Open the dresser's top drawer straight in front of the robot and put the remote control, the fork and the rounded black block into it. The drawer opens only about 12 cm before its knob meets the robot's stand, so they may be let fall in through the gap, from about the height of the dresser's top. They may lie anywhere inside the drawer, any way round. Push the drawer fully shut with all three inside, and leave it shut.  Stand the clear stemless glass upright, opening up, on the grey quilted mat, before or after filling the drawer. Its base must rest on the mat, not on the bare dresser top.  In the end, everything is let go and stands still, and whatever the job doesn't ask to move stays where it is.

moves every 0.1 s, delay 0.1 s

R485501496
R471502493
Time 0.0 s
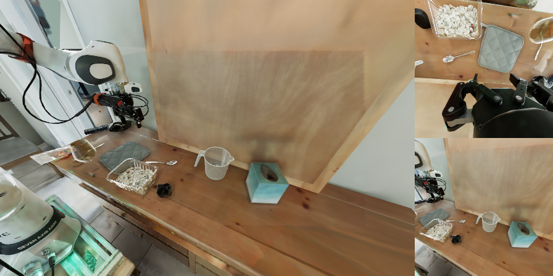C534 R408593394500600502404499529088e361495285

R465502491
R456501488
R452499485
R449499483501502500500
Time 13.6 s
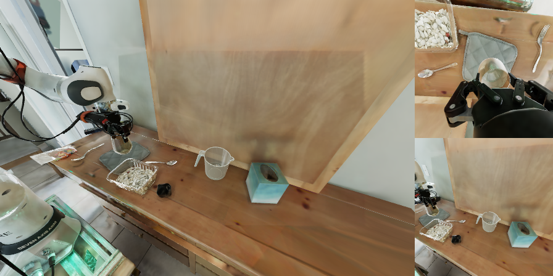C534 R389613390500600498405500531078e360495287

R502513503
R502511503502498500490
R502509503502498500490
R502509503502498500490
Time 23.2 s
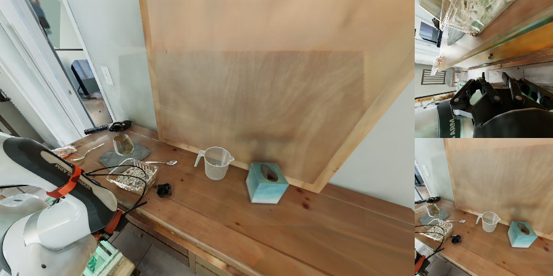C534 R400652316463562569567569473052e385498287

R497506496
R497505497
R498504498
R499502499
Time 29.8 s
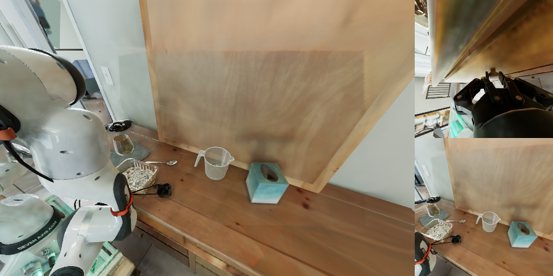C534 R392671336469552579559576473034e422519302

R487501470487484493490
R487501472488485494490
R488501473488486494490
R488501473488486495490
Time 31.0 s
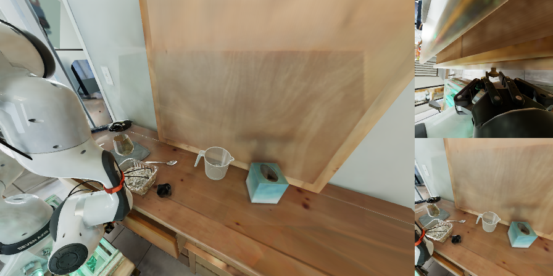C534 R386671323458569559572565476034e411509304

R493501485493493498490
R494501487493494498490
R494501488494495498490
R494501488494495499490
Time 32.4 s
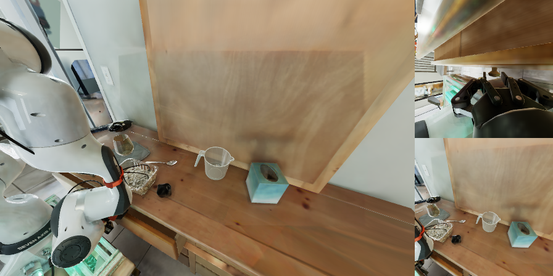C534 R385672322456571555574564477046e409508306

R502499498496498498500
R502498500497498499500
R502497501
R501498501
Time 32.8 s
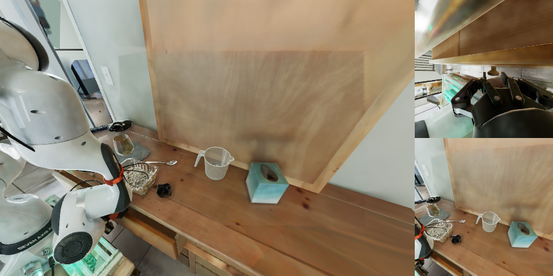C534 R386672322456573552575562476046e407508306

R508489493500500503500
R514481485500500506500
R527476482501502505493
R538473484503504503493
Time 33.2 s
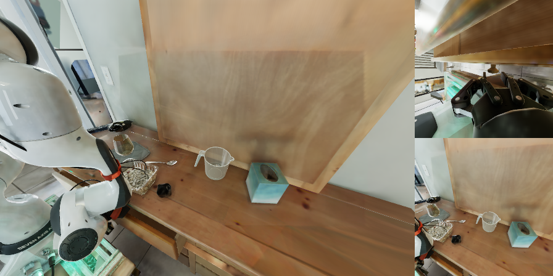C534 R387669319452573548573564476045e404505304

R534477490504505502495
R536478490505505501494
R537479488505505502494
R534482488504504502493
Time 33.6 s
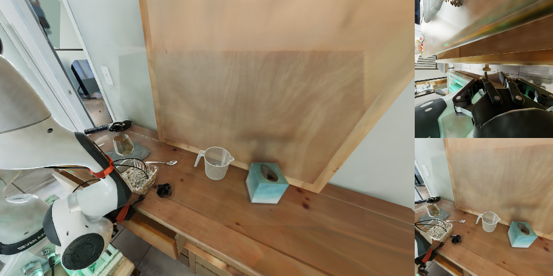C534 R397663315453573550573564475036e396501297

R537480486504505501492
R538478484504505500492
R533480485504505500492
R537475484505507495489
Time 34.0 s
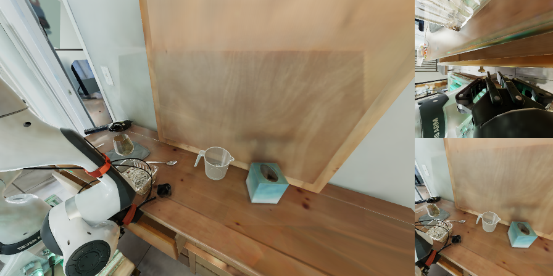C534 R407658313456573552573563474025e392499294

R539471483505508490489
R543466483506510487480
R545463484506511484489
R540469491508512483489
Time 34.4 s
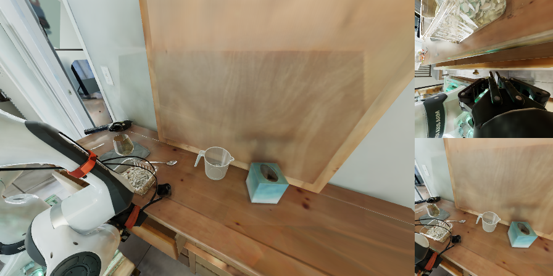C534 R419651309467575557577556470007e384497289

R534477496510511482500
R526489504511511480500
R521499509512510478500
R513509509509507484500
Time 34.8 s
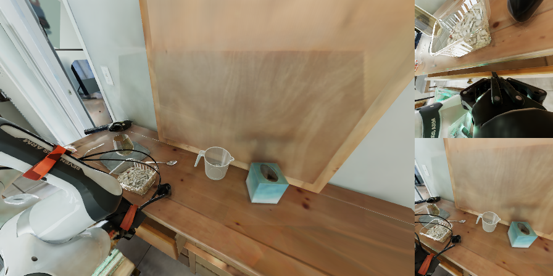C534 R430644311488574566583545466001e373496284

R508515508505504490500
R505519506501501495500
R504524505
R504523505
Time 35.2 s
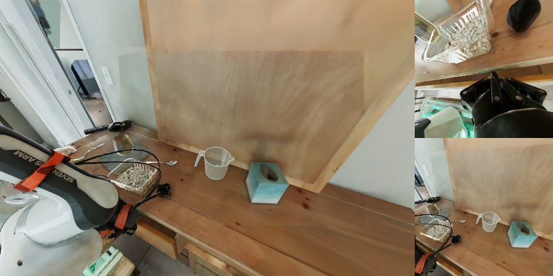C534 R431645316499570571585538463001e374496284

R504523504
R503522497498498500500
R502521490497497500500
R501520482491495502500
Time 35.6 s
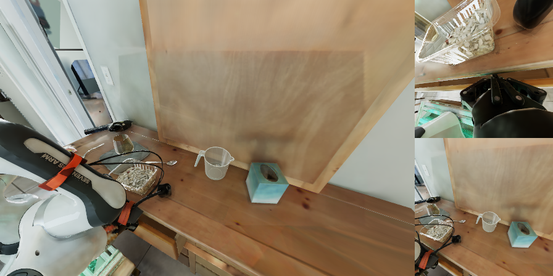C534 R429649319498570571585539464001e379496287

R501519477487494503500
R499517475482491506500
R497515473478490508500
R495516469474490509500
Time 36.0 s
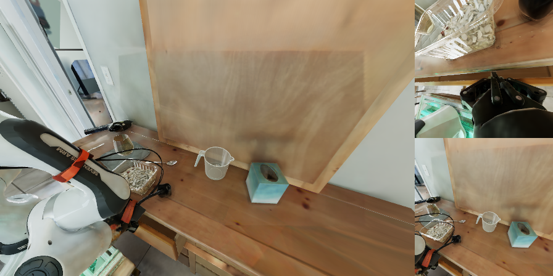C534 R429651317491576564586538466001e380496288

R494515468473491509500
R494514469476492508500
R493512472480494507500
R493510475485495506500
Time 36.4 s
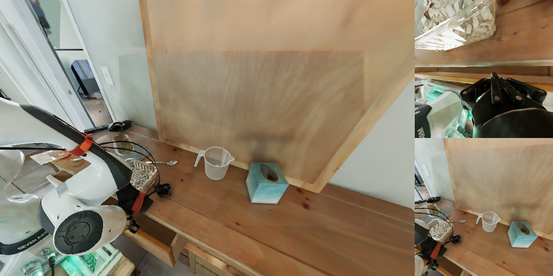C534 R427653311478589540586537466001e378496289

R494509479490497505500
R494509480494499504500
R494508479496500503500
R493509478497500503500
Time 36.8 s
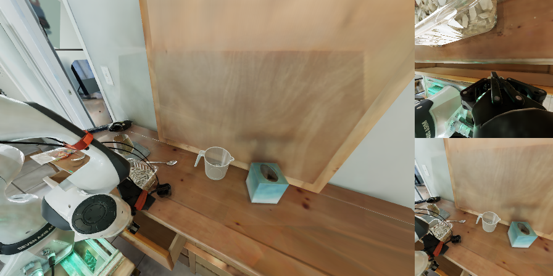C534 R426654309475591533586537465001e377496289

R492509476497500502500
R493509478497500502500
R493508479498500502500
R493508480498500503500
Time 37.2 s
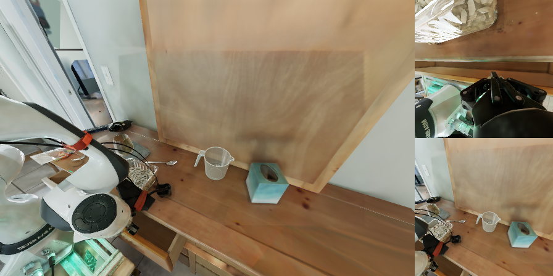C534 R426654308475591532586536465001e377496289

R493508480498500503500
R493508480498500503500
R493508480498500503500
R493508480498500503500
R493508480498500503500
R497504491498500503500
R500500501498501503500
R506483496499500503500
R511466489
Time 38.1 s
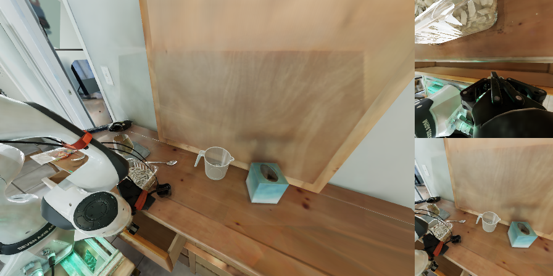C534 R426654309474592531586536464001e376496288

R516454487501494501514
R519447487502489499505
R520446491502483498511
R520448494502479498500
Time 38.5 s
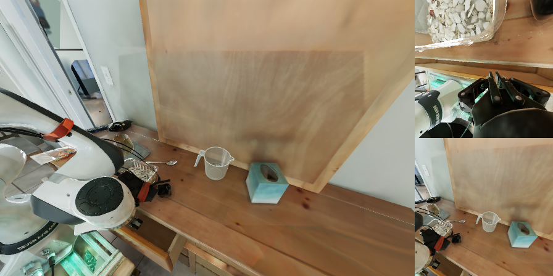C534 R431642308474593528590533471010e366496284

R520451496501476498514
R521454497501473498507
R523458499501471498513
R524462503501470499507
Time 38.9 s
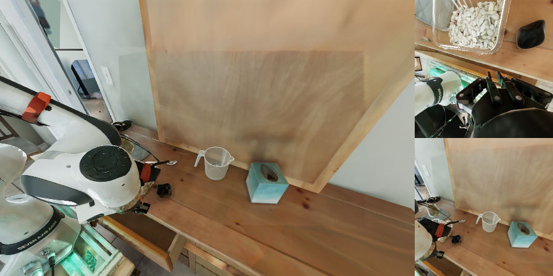C534 R438627310476594523596527492022e357496281

R522471503500471498512
R519478502499472498506
R515485500497472497512
R513489499496472496507
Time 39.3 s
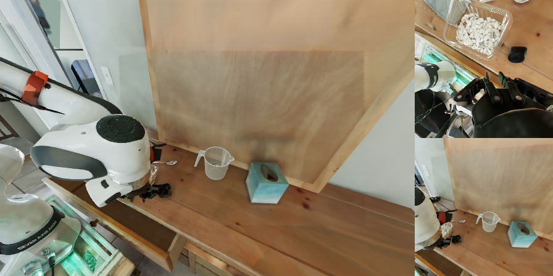C534 R445618314478596517597519517035e356496280

R513491500495472495511
R513492501495472494505
R515493502495472493511
R517494502495472492506
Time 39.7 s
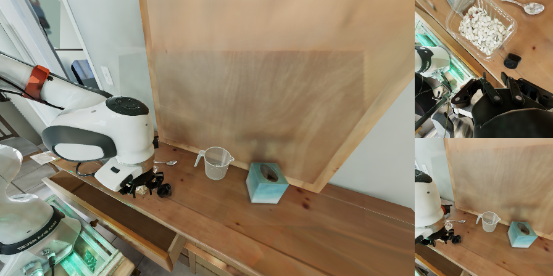C534 R448614317484598507591512540047e355497280

R517496503495472492511
R517497503495472492506
R517499504495471493511
R516501505495471493506
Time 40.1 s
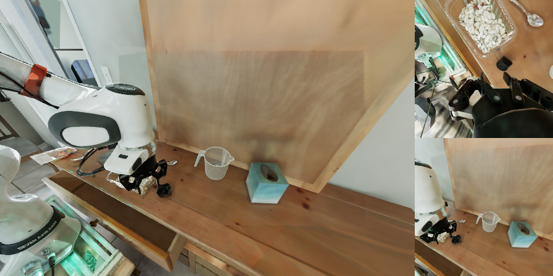C534 R453611321495600500579504561059e354497280

R516502505494472493511
R515503505494472492506
R515503505494472492522
R515503504494471492517
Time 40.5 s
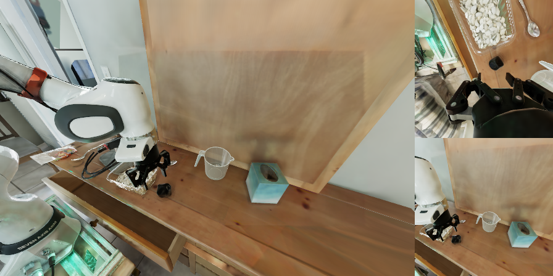C534 R458609325508600496561499579071e353497280

R514503503494473493518
R512504501494476495512
R510505499494479496500
R507506496495485499500
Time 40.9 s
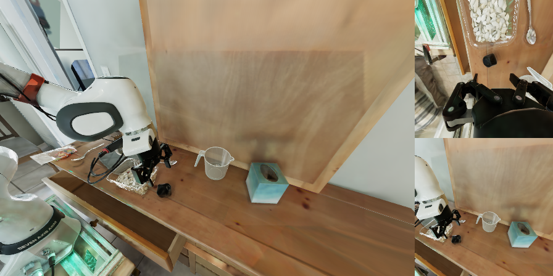C534 R462607329520598496541496591088e353497279

R507506495495486499500
R508506495495487499500
R509506495494486499500
R508507496494485499500
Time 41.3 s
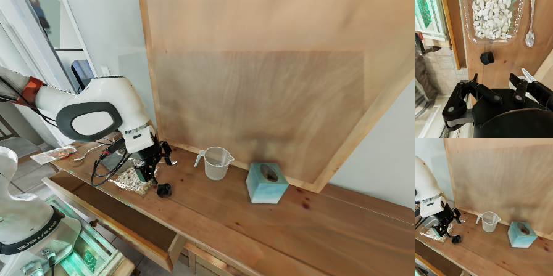C534 R464606332526597497530495595088e352497279

R507507495494487499500
R505508493495490501500
R504509491495493502500
R503509489496495503500
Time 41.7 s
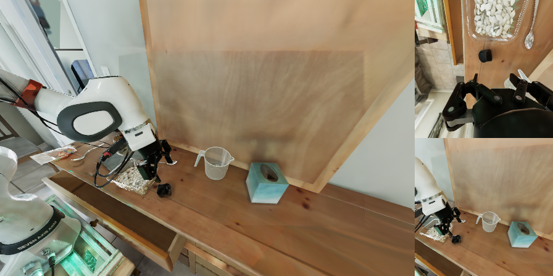C534 R465606333529596497522496597088e352497279

R503509489496496503500
R503509489496496503500
R503509488496496503500
R503509489496497503500
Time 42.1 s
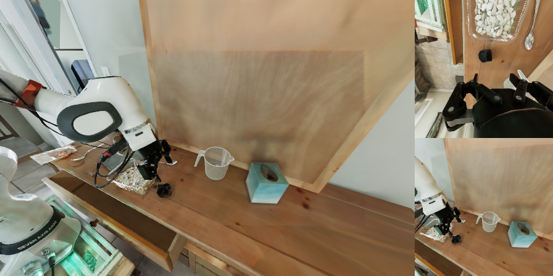C534 R465606333529596497520496598088e352497279

R504508490496498503500
R504506492497500502500
R504503495
R504500498
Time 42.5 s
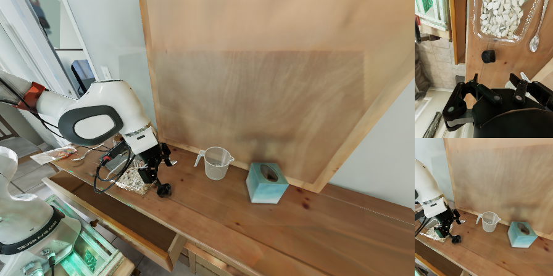C534 R465609331527596496518499598088e353497279

R503497500
R502497500
R501498500
hold
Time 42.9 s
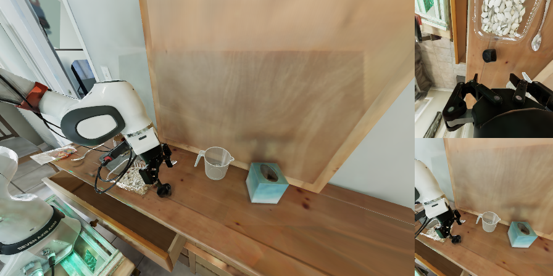C534 R466608330527596495519500598088e354497280

hold
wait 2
R492511501500494500500
R485522500500488500500
R484531500501488500500
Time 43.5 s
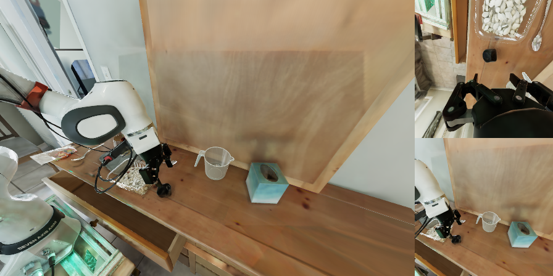C534 R466609330527596494516501599088e355497280

R486535501502491500500
R491535502503494499500
R495534502503497499500
R498534502503498499500
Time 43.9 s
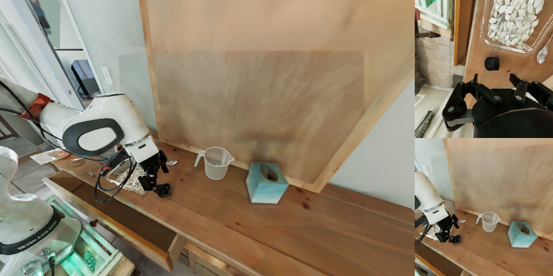C534 R462618330526596495508503600088e357496282

R499535501
R499535502503500499500
R499535502503501499500
R498525503503502499500
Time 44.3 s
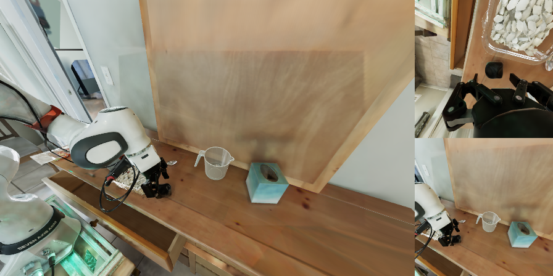C534 R462627329526596496505503600088e363495286

R498516504503502499500
R498507505503502499500
R499502505503502498500
R500499505503502498460
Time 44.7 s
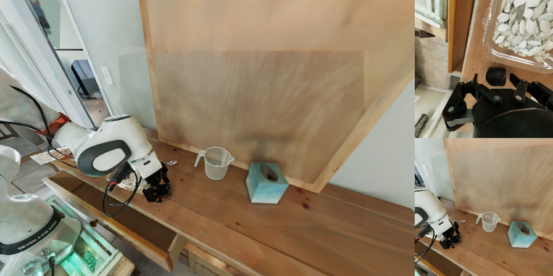C534 R462632329525597496504503600088e368495290

R500499505504503498460
R499500503503502498460
R497501502502501499460
R497502500501501500460
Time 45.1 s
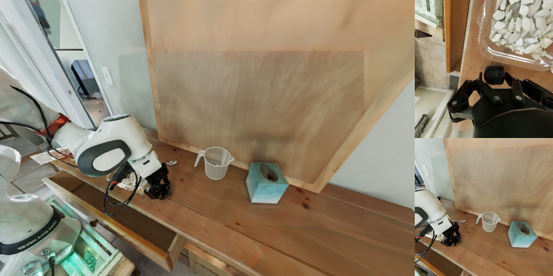C534 R462632330527596498506501600061e368495290

R496502500501500500460
R496502500500500500460
R496502500500500501460
R496502500
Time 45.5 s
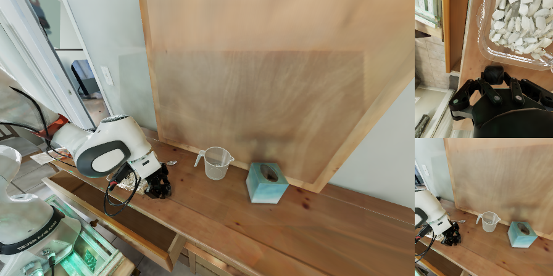C534 R463632330528596498507500600057e368495290

R496502500
R496502500
R496502500
R496489500
R496477500
R496465500
R499455500
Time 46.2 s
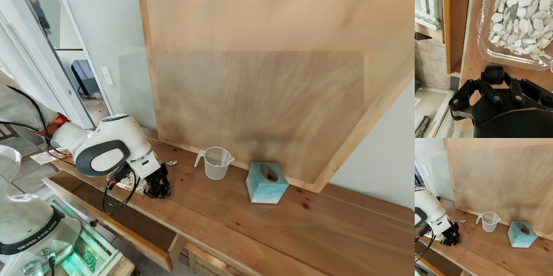C534 R462631330527596498508500600057e367495289

R501460500
R503469500
R503479500
R503487500
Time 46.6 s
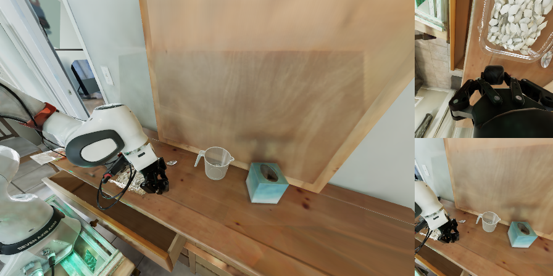C534 R461623330527596498509500600057e359496284

R503490501
R503490501
R503490501
R504491500
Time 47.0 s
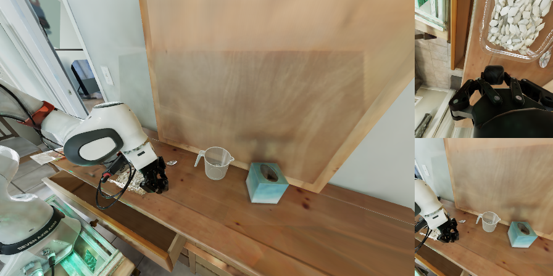C534 R461622330527596498507500600057e358496283

R504494500
R503497500
hold
hold
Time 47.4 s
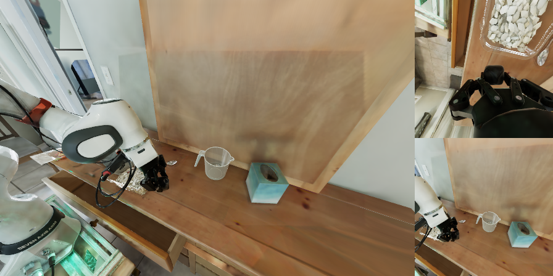C534 R462620330527596498507500600057e357496282

hold
hold
hold
hold
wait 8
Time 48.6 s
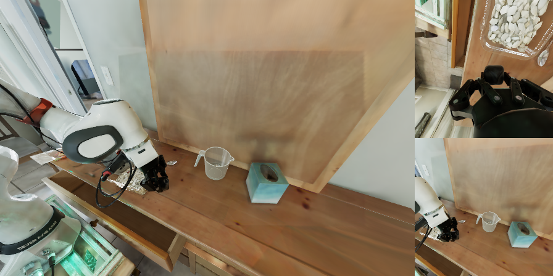C534 R462620330527596498507500600057e357496282

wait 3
R493483501499495499490
R487465502497489499490
R479457505495484500490
R473453507495482500490
R470463508495479500490
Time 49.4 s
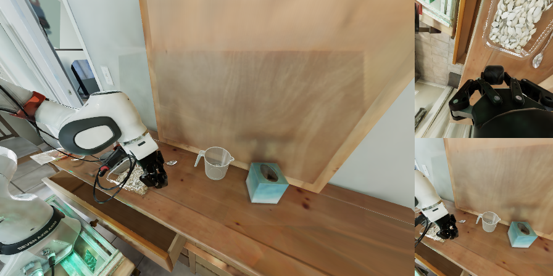C534 R460614331526596497497504600057e353497278

R469474508494476502490
R469485509493474503490
R468492510492473503490
R468496511492473504490
